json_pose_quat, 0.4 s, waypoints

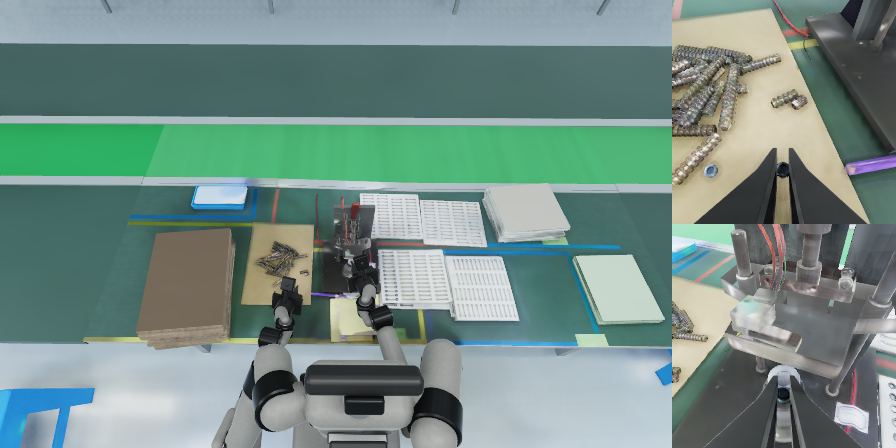R 453 -13 118, 88 32 -36, 34 -94 1, 8. L 394 191 41, 85 -21 -49, -25 -97 0, 8. Camera -93 40 1238, 53 1 -85, 1 -100 0
{"right": {"position": [0.453, -0.013, 0.118], "rotation": [0.095, -0.812, -0.144, -0.557], "gripper": 0.008}, "left": {"position": [0.394, 0.191, 0.041], "rotation": [0.062, 0.856, -0.108, 0.502], "gripper": 0.008}}

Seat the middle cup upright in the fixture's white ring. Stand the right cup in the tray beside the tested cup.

{"right": {"position": [0.436, -0.104, 0.118], "rotation": [0.120, -0.815, -0.197, -0.532], "gripper": 0.004}, "left": {"position": [0.402, 0.096, 0.098], "rotation": [0.081, 0.834, -0.127, 0.530], "gripper": 0.004}}
